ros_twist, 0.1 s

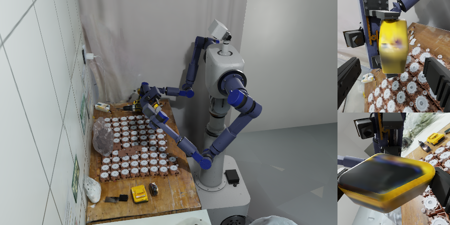R 432 9 232, -15 99 -4, 74 9 -66, 66. L 435 58 240, -7 -95 -29, -66 26 -70, 56. Camera 515 1619 1291, -9 -82 -56, -99 11 0

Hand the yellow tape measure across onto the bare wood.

right_twist: {linear: {x: 0.000, y: 0.000, z: 0.000}, angular: {x: 0.00, y: 0.00, z: 0.00}}
right_gripper: {position: 0.026}
left_twist: {linear: {x: -0.005, y: -0.034, z: -0.002}, angular: {x: 0.00, y: 0.00, z: 0.00}}
left_gripper: {position: 0.053}
